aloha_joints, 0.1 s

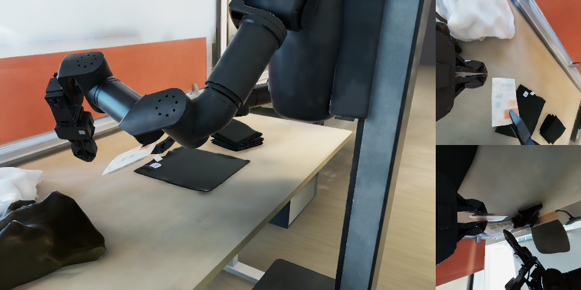R joints -34 -21 71 -99 46 11 25, 429 190 143, 44 77 -46, 39 29 87, 16. L joints -18 41 -4 -97 -21 47 -82, 495 348 149, 29 -42 -86, -82 -57 0, 0. Camera -327 952 544, 51 -79 -35, -84 -55 0
[-0.313, 0.707, -0.075, -1.701, -0.367, 0.819, -1.436, 0.00, -0.591, -0.371, 1.233, -1.725, 0.796, 0.199, 0.436, 0.18]

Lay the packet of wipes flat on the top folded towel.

[-0.313, 0.715, -0.079, -1.706, -0.365, 0.822, -1.432, 0.00, -0.592, -0.377, 1.228, -1.743, 0.794, 0.205, 0.447, 0.01]
